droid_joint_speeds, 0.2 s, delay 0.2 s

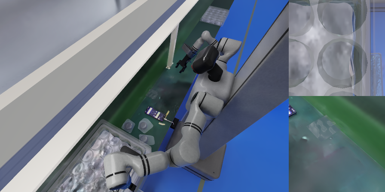R joints -6 90 -65 -112 -106 -100 -228, 255 -302 129, 32 38 -87, 77 -64 0, 63. L joints -2 -41 78 42 97 102 316, 149 630 231, -1 0 -100, -100 0 1, 6. Camera 49 651 1006, 29 -51 -81, -87 -50 0

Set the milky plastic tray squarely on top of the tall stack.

[0.00, 0.00, 0.00, 0.00, 0.00, 0.00, 0.00, 0.00, -0.01, 0.01, 0.06, -0.01, -0.05, -0.03, 0.00, 1.00]
